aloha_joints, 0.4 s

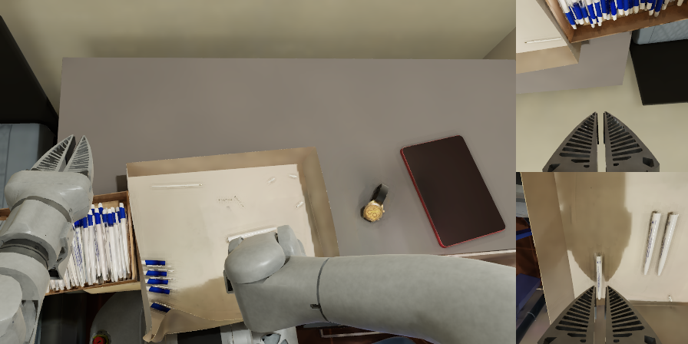R joints 23 -9 -139 -96 64 -60 32, 459 -199 39, 2 -37 -93, 100 6 0, 16. L joints 7 67 94 -121 79 -11 -48, 688 172 221, 83 -12 -54, 14 99 0, 10. Camera 372 27 881, 34 -19 -92, -14 -98 15
[0.124, 1.163, 1.643, -2.110, 1.373, -0.198, -0.832, 0.08, 0.399, -0.152, -2.428, -1.671, 1.124, -1.041, 0.550, 0.13]

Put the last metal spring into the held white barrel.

[0.124, 1.163, 1.643, -2.110, 1.373, -0.198, -0.832, 0.10, 0.396, -0.149, -2.428, -1.669, 1.131, -1.047, 0.548, 0.14]
